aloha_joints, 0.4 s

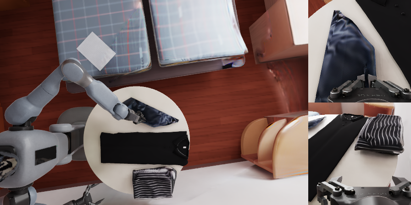R joints -118 71 69 136 25 -29 -30, 296 -322 124, 77 23 -59, 28 -96 -1, 103. L joints -36 -49 97 -91 -116 23 -21, 597 145 43, 45 -22 -87, -43 -90 1, 9. Camera 687 196 1389, -1 6 -100, 100 -3 -2
[-0.629, -0.862, 1.684, -1.593, -2.025, 0.395, -0.367, 0.09, -2.057, 1.237, 1.205, 2.375, 0.444, -0.515, -0.529, 1.00]

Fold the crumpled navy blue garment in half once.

[-0.612, -0.874, 1.693, -1.577, -2.016, 0.369, -0.366, 0.00, -2.057, 1.237, 1.205, 2.375, 0.444, -0.515, -0.529, 1.00]
